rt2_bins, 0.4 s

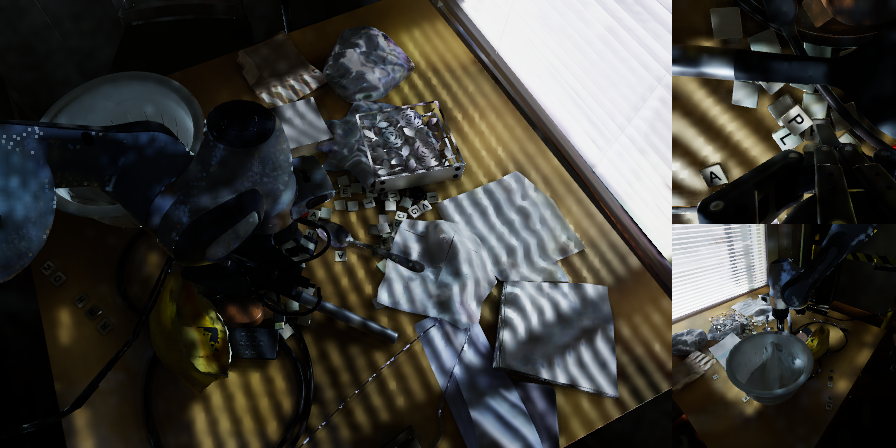R 647 -105 20, 0 0 -100, -36 93 0, 0. Camera 465 -397 768, 34 31 -89, 64 -77 -3

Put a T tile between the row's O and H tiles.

0 128 128 128 128 128 128 255
